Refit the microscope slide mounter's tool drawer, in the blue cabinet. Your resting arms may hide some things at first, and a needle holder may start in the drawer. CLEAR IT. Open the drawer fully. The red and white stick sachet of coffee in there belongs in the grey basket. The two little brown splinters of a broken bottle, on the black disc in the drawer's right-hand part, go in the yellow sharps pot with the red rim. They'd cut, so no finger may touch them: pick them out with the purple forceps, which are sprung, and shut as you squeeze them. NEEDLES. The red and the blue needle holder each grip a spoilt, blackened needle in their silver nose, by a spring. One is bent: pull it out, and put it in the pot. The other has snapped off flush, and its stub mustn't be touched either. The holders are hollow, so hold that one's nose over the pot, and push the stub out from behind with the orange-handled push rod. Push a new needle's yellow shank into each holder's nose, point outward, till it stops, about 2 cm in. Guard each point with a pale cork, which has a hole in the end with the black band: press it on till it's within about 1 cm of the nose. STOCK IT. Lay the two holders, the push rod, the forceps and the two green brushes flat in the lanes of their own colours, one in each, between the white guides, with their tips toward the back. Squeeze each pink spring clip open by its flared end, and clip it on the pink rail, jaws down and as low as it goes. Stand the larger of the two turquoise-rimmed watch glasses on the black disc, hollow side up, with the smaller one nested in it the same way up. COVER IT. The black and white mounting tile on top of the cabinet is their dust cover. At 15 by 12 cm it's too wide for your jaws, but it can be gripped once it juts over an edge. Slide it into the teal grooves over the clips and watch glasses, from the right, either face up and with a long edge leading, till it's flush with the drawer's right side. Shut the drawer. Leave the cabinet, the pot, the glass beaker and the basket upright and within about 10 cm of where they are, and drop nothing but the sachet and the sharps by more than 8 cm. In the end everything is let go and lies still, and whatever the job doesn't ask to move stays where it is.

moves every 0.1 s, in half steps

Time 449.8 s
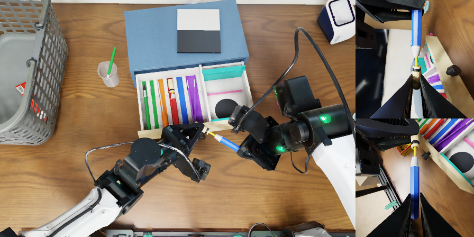C570 R538678294451587503551526582015 L515679309574525563487596477013

L523502487
L524500486
L516500491
L507500496
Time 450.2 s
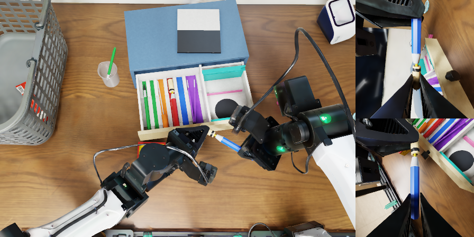C570 R539678294452588503551525582015 L518680307572525565487596476013

R495498498 L507500496
R495498498 L507498496
R496498497 L507498496
L506498494
L506498494
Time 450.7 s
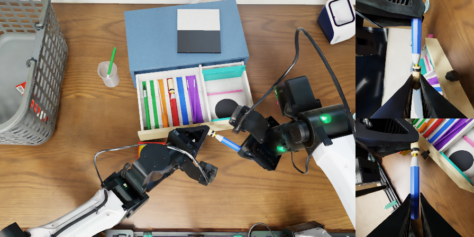C570 R539678294452588503551525582015 L518680307572525565488596476013

L506498494
L506500494
L506498494
L504500495
L504498495
L504500495
L504498495
L501500497
L498500501
L497500499500504500518
L497500499500504500518
L498500501500502500513
